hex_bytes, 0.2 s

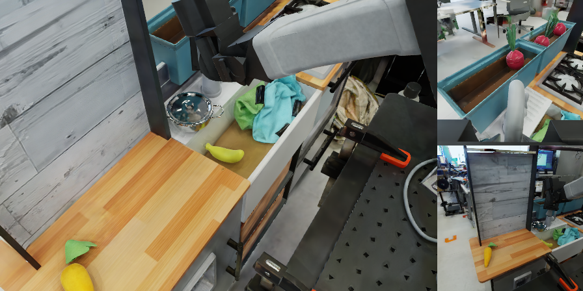R -12 440 568, -8 38 92, 100 -1 9, 27. Camera 603, 0 78 62, 100 0 0

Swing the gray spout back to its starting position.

800800800800800800A1C
